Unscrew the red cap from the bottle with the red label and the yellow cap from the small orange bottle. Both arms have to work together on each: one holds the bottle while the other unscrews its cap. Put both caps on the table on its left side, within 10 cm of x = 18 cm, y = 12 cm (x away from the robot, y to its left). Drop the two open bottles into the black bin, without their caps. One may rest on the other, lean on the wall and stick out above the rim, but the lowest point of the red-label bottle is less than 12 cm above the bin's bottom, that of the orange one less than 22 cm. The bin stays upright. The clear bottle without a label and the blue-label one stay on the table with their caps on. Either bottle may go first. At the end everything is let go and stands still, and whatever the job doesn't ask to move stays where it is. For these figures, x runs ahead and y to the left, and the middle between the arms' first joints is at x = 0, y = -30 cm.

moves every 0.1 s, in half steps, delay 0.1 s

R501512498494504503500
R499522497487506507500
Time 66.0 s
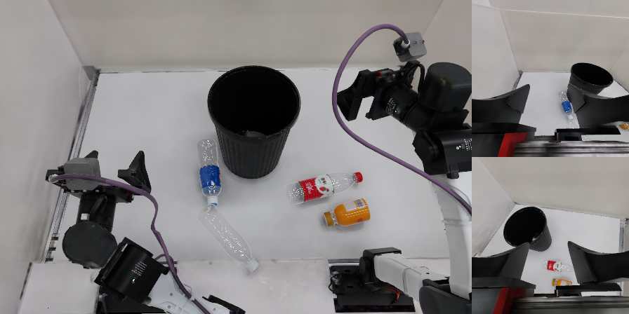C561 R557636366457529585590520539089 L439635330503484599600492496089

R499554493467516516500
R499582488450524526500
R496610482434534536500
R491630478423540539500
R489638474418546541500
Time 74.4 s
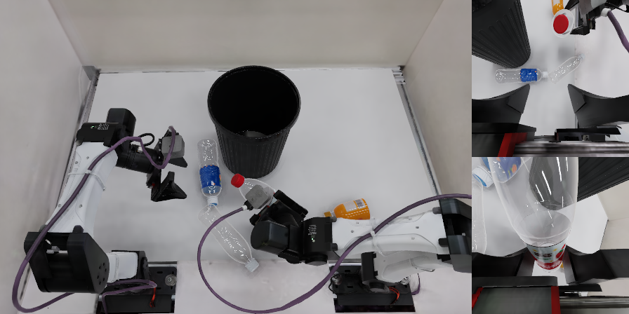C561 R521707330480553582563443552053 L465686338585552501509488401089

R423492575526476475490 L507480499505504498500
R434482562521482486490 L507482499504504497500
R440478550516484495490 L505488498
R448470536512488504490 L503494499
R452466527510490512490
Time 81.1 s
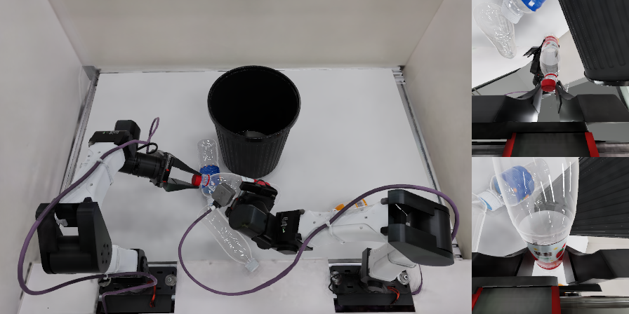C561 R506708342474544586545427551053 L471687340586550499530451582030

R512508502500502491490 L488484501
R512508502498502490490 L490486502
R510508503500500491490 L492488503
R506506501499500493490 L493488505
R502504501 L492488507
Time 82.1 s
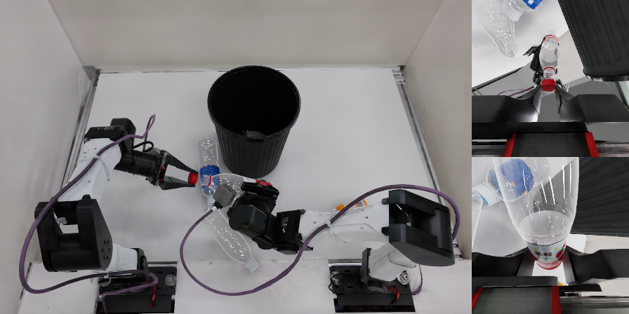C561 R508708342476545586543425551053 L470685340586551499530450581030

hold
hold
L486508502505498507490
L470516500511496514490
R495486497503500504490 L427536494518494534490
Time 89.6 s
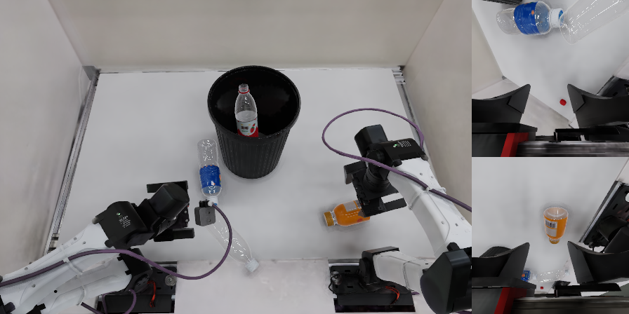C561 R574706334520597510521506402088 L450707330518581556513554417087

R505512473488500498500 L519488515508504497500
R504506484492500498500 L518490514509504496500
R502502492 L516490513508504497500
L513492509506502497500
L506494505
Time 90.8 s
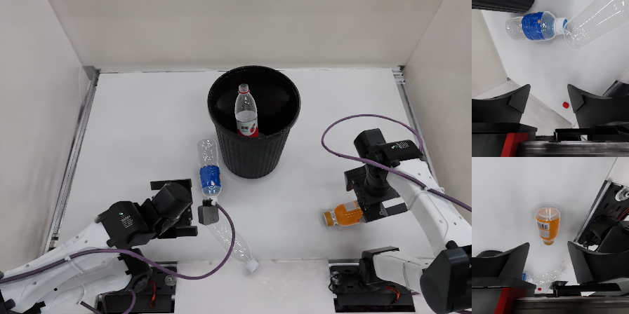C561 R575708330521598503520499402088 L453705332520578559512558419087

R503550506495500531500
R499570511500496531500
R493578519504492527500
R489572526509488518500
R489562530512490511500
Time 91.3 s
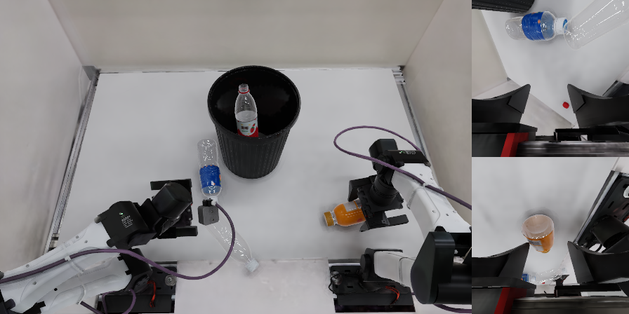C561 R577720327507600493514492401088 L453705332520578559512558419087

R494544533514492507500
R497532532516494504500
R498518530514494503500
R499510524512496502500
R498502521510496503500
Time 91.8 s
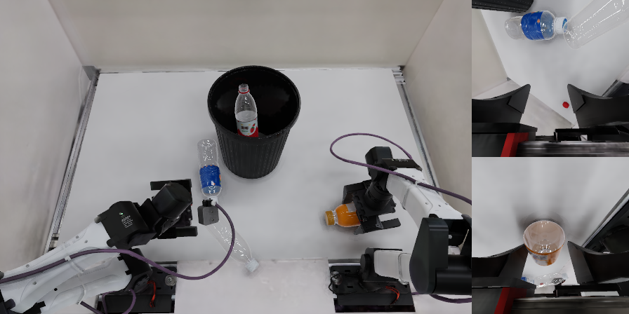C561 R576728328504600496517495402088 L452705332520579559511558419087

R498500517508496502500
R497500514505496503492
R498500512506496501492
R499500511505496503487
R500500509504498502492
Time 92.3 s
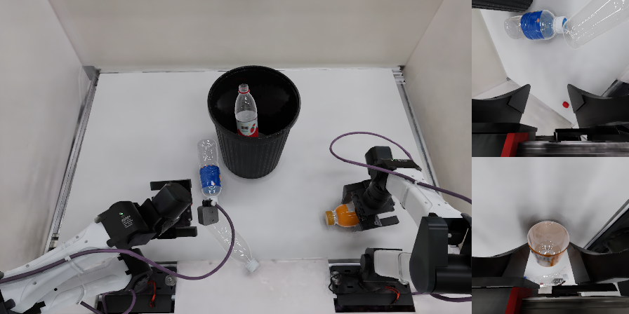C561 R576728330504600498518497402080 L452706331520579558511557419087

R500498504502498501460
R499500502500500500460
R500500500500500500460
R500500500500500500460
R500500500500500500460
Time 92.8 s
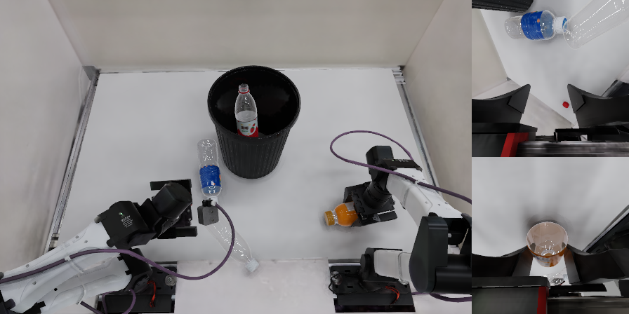C561 R576728330503600499519499402062 L452705331520579559511557419087

R500500500500500500460
hold
R500484500 L513498500502508501500
R500470500 L527496500504516500500
R494450499499498502490 L567488497511540501500
R489430503501494503490 L601482496520560501500
R450418501499476515490 L637472488532580503500
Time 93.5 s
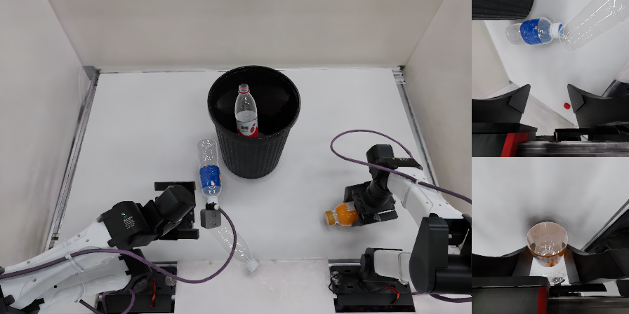C561 R576726331503600499519498402062 L457705330525578557503558419087

R414418492494458529490 L653466483541586503500
R368432481489448544490 L657462471551588502500
R343444473483448554490 L654460467557584503500
R330464472475462561490 L637464465556574500500
R325474477469474565490 L622472464555564502500
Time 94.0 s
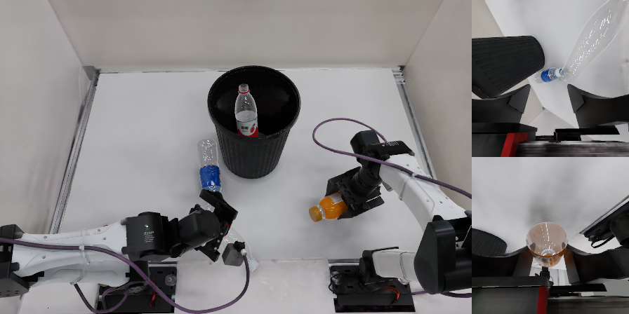C561 R559715331485599495543502410062 L484700323553568550461572443087

R337478485464486565490 L595480468549550501500
R347478495463496562490 L578484471543542500500
R370472502471500557490 L556484479535532498500
R388468503474502550490 L542488488529524497500
R411466501481502542490 L526496493522516498500
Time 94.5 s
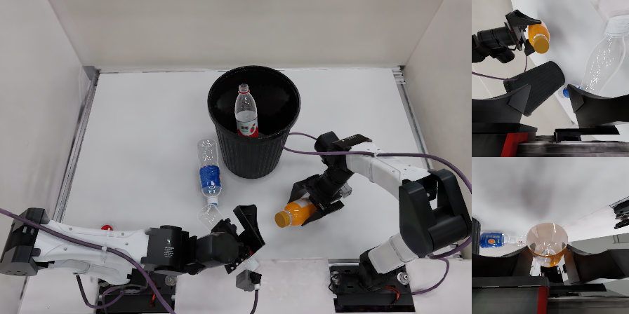C561 R534716327458585470554497416062 L501697316567558546447581475087

R428466503482502534490 L513504496518510500500
R448470505487502525490 L505508498512506502500
R461472505493504519490 L500510500511504501500
R471474503495504513490 L496512503508502502500
R476476503496502512490 L496512503506502501500
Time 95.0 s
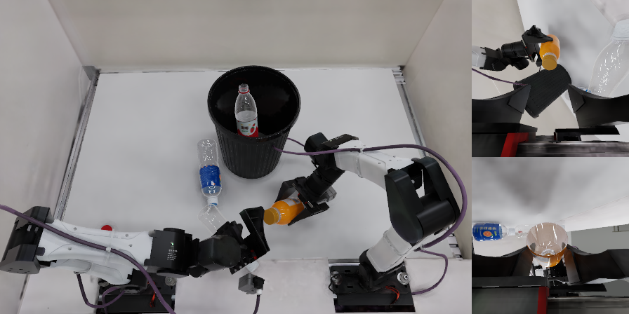C561 R526715327447576463554497416062 L504695315570555545447583482087

R481478502495502509490 L495512502506500501500
R483478502496502507490 L495510502
R483480502496502507490
R486482502497500505490
R491486500 L500496500
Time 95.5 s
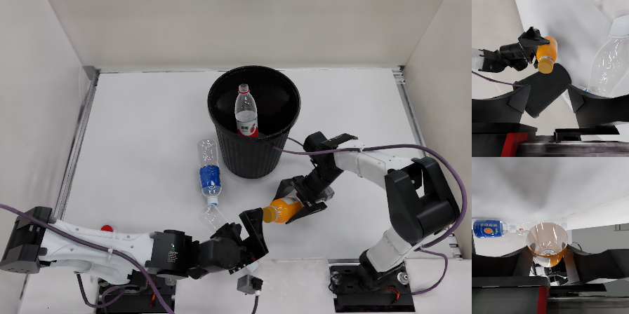C561 R525714327444574463554499416062 L504697316570554547446583485087

R496492498
R500498496
R503502495
R503502495
R502502496
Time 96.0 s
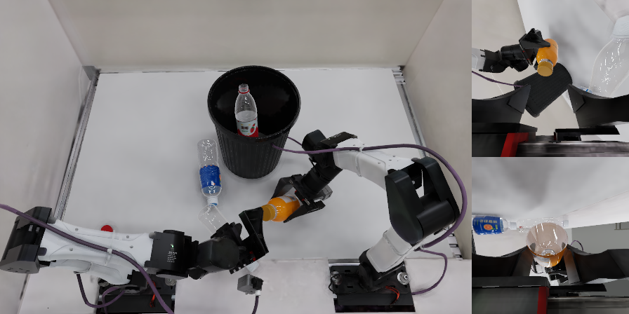C561 R523712327443573463554499416062 L504696316570553547447583485087

hold
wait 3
L509502505497500501500
L519502512493500501500
L538510522486498502500
L558512532477498501500
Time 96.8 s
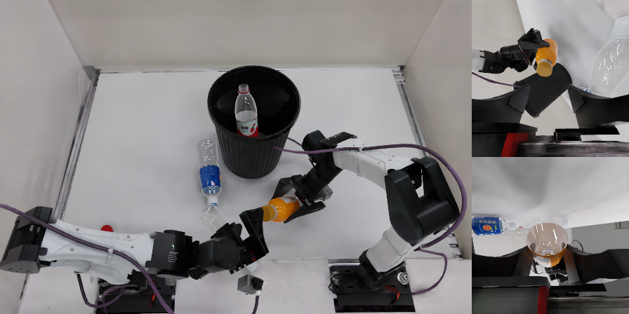C561 R523712327443573462554498416062 L504698316569555547445582485087

L565504531479500496500
L565492522484502487500
L550486508489504486500
L541482503493504487500
L532478503495502488500
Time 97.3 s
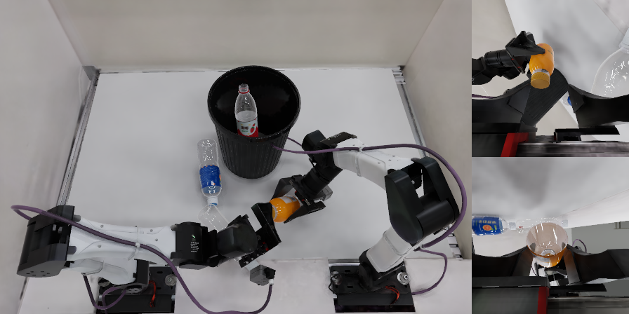C561 R523712327443573462554498416062 L510704321566561544442578477087

L529474506495502488500
L526474507495502488500
L524474506497502489500
L524474506497500489487
L521474507497500489487
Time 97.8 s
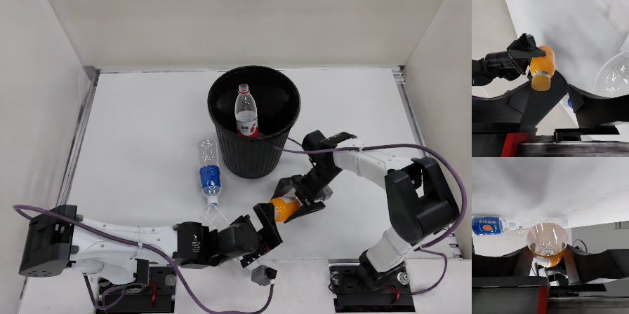C561 R523712327443573462554498416062 L511704320567561543443579477086

L520478506497500492478
L513486505498500495487
L506496501499500497479
L503502499500500500487
L498504499499500502460
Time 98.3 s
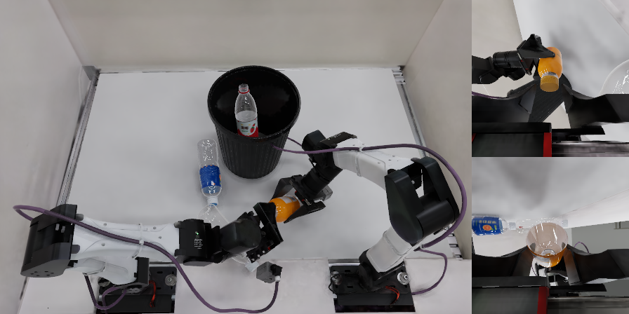C561 R523712327443573462554498416062 L514700321569558542446581476056

L497504501499500502460
L497502501488490494460
L499498502476480485462
L502498501450458470462
L502498501431442460462
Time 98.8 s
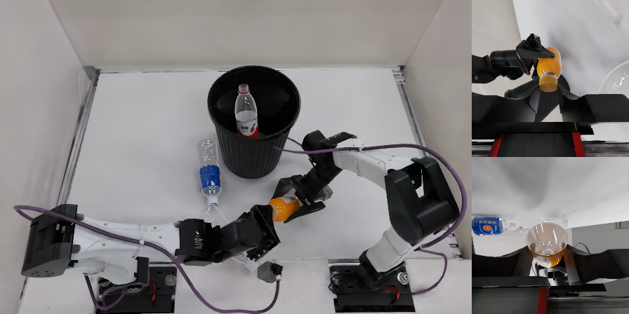C561 R524712327444573462554498416062 L514701321569559542449581470039

L500498500412426448490
L500496500401416439490
L498496499394410436490
L499498497390408434490
L499500497390408434490
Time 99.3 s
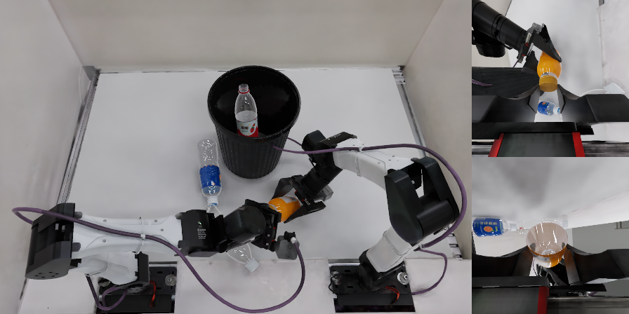C561 R524712327444574462553497415062 L514700321569559541502556417039

L498500495388408433490
L498500495387408435490
R498496499 L497498492387408435490
R497496496 L498498490389410436490
R497494496 L497496489391410437490
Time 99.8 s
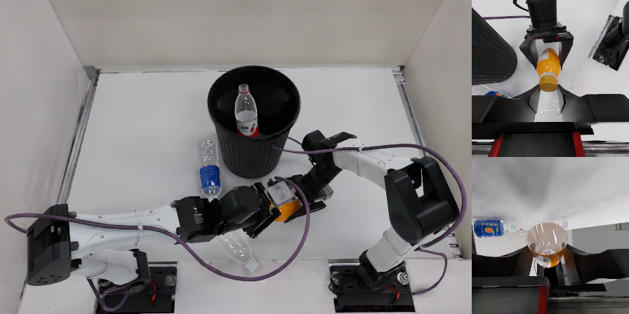C561 R524713327445575463553498416062 L515700322569560541554495416039

R497494496 L498496490397414438490
R497494496 L498498490402418438490
R496494498 L493494487416430445490
R498496499 L489492486427440453490
L487490482448458466490
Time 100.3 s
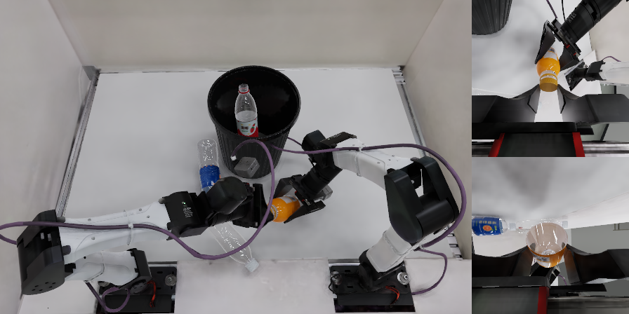C561 R523712327443573462554499416062 L514698322568560541573439469039

L482490479465472477490
R505506503 L478490477478484486490
R504510505503502495490 L474490475486492493490
R506510505503502495490 L475498478492496498490
R506510505503502495490 L474512480493498505490
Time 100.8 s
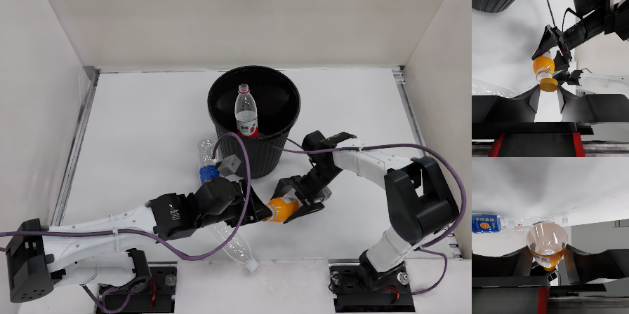C561 R523711326442571461554498416062 L512692321571556543565425491039

R504508505503502495490 L477524484493500510490
R504506505 L479528484494500511490
R504504502 L482526486495502509490
L484522487496502507490
L486522488496502507490
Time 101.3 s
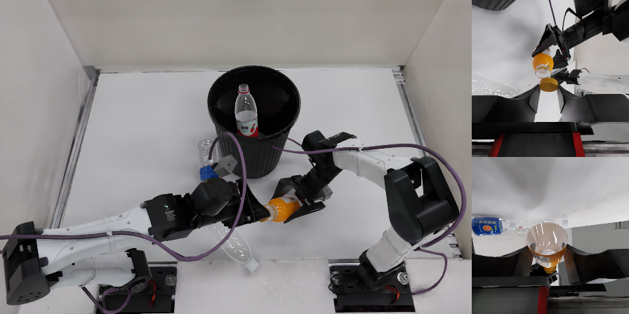C561 R524713327443573462554498416062 L511692320571557542565424493039

L487522486498502508490
L486522488498500508490
L489522490498500508490
L493518492497500505490
L496510498
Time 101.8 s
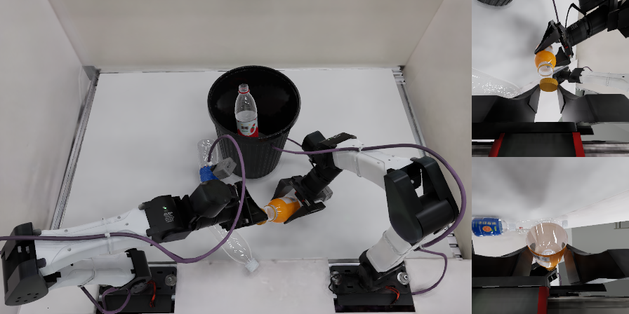C561 R524713327444573462554498416062 L509694318570559541567426493039

L499504502
hold
hold
hold
hold
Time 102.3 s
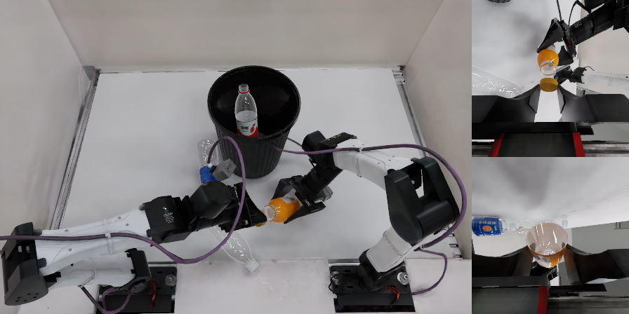C561 R524713327443573462554498416062 L509695318569560540568426494039

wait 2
L487502511503498506490
L473506517505498512490
R500486504509498500490 L431514537509496527490
R500474509517498498490 L394520553512494542490
R503432520542496497490 L354524564512492556490
R504398531562494494490 L335524558509494565490
R508358540583494491490 L325522547501494568490
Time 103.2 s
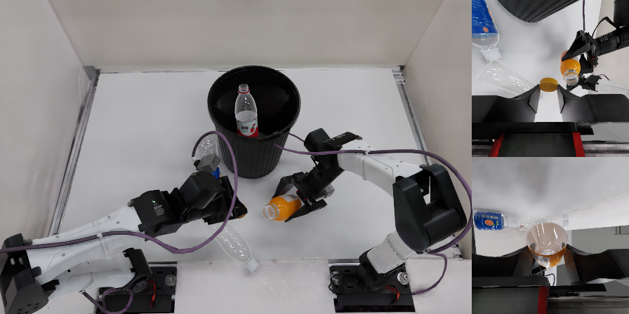C561 R524708328443577470554507416062 L494700326553570547580440498039

R511340544595496491490 L319524537493492571490
R519338546596498489490 L314528525484490570490
R524344553596502489490 L310528519476486569490
R519346571595502486490 L309526511465482563490
R514348586598502485490 L311524508457480557490
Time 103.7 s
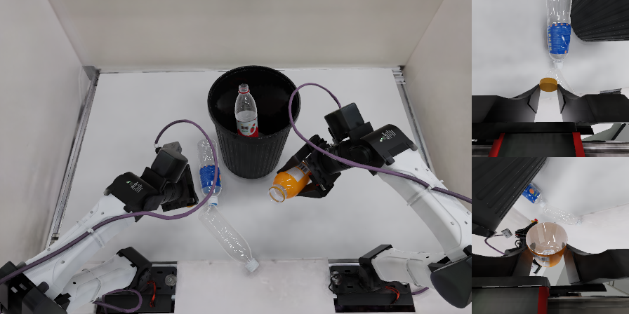C561 R526675334443580517555553435062 L460706335516587546596475514039

R503350607599498484490 L315524501450478544490
R494354625600496480490 L319526496446476535490
R477366653599494475490 L324530492446476517490
R460378673597492469490 L330532493450476501490
R446408686593488460490 L341542494463480485490
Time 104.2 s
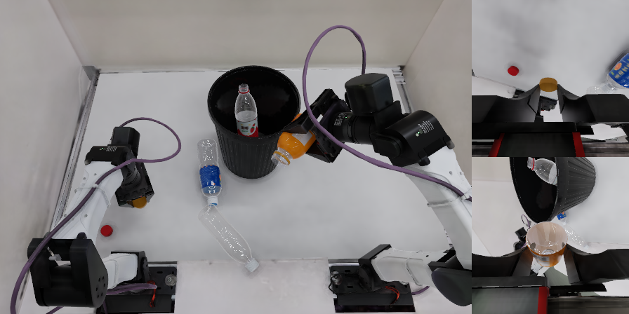C561 R526650350448565555561573471062 L425715337486598514590507543039

R439428691590488452490 L355552497472482472490
R434462680581484443490 L397550503488494471490
R431484667576480436490 L431542516502500474490
R433514637565476428490 L468532522511508483490
R439534613558474424490 L488528523511510488490
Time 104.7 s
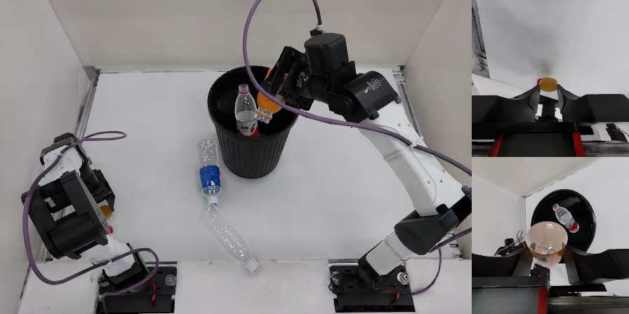C561 R515648378458556571583555506062 L400727334496600493582507557039

R448542579548472426490 L495530518509508491490
R457542557540472428490 L501534507505504491490
R468528540534476439490 L505530498503502490490
R475518530529480449490 L507520495500502491490
R484508523525486461490 L505510496500502491490
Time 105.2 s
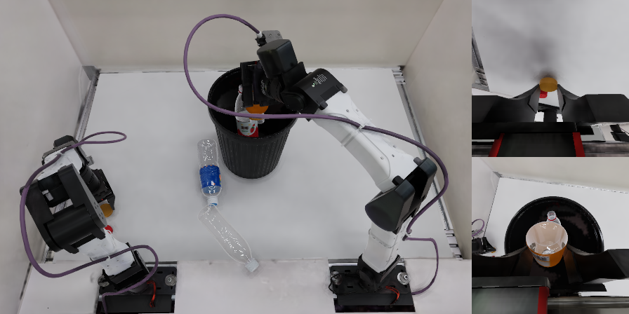C561 R506662387468562572594513530062 L399732337496600498584504554039

R487502520520490470490 L505506496500500491490
R489496521517494480490 L506504492498500490490
R490496520515498485490 L509504491498500490490
R489492521514500491490 L509504491498500490490
R488488519512500495490 L509502491497500492490
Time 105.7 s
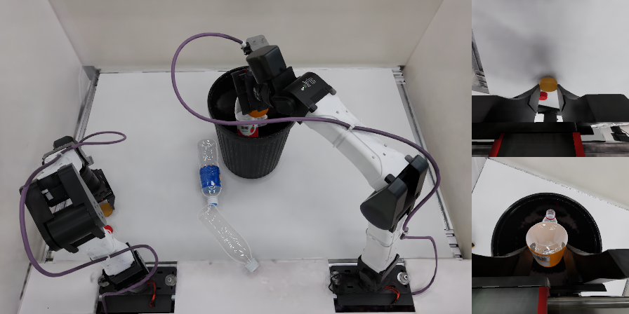C561 R506665387472563572593498537062 L398733338496600499584503554039

R486488518511502497490 L509502491497502492490
R485488519511502497490 L506500492497502494490
R485488519512502499490 L506500492
R486488518510502498490 L503498495
R491488513508500502490
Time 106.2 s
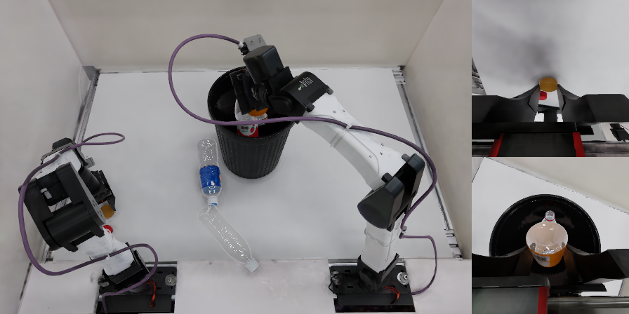C561 R505665388474563573593494537062 L399734337500600498585501553039

R492486512507500504490
R495488509505500503490
R497492505 L498498504
R499494502 L498498504
L498498504
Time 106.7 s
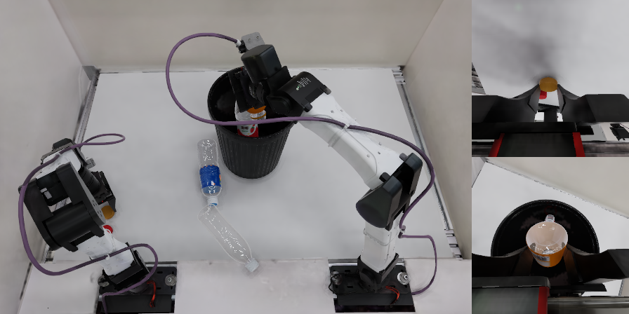C561 R505664390474560576593493537062 L400734336501600497585500553039

L498498504
L498498504
L498498504
L498498504
R499502497499500502528 L498498504501500503520
R501502498499500502528 L498498504501500503520
R506492489500500500527 L496486503501498503519
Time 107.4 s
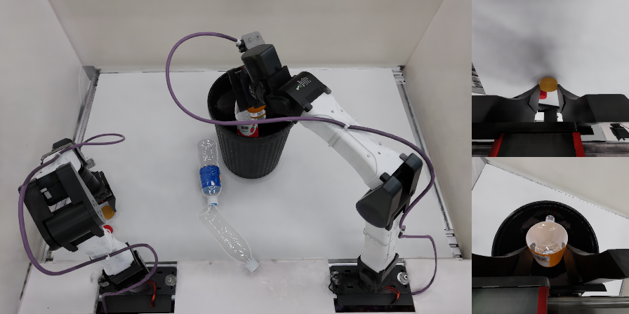C561 R504664390474560576593493537073 L400734336501600497585500553047

R513482480 L496472503
R533456454499500497500 L496436503502498501500
R551428427 L495402506503500499500
R570406408 L495382506
R579388399500500500500 L500380500500504500500
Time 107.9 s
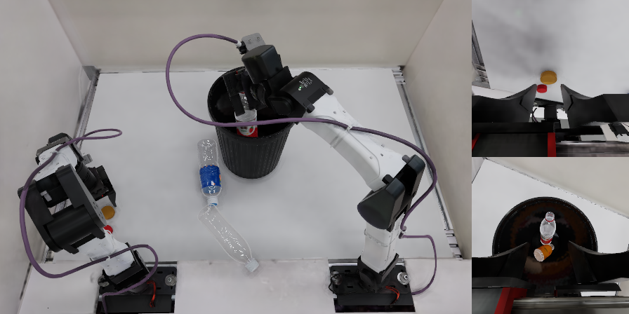C561 R506662386474561575592492538088 L399726338501600498585500553057

R578400410 L509400487
R569428423497502501500 L513418480495502497500
R556468439495504497500 L513438480495500497519
R544490451491504495500 L509448482497498501519
R531498462493504496500 L506462489499498502526
